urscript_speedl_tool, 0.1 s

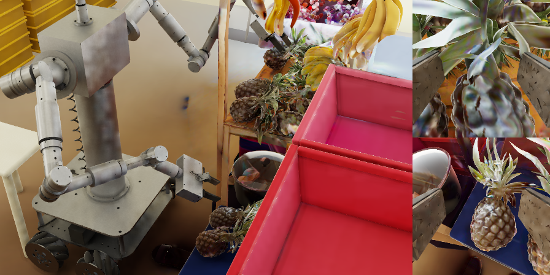R 33 1239 1368, 77 61 16, 2 23 -97, 63. L 326 949 1927, 63 68 -38, -52 1 -85, 61. Camera 1849, 0 59 81, 100 0 0

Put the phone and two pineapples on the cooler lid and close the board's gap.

speedl(in_tool([0.000, 0.000, 0.000, 0.00, 0.00, 0.00]), a=5) # right
rq_move(51) # right
speedl(in_tool([0.000, 0.002, 0.047, 0.00, 0.00, 0.00]), a=5) # left
rq_move(53) # left
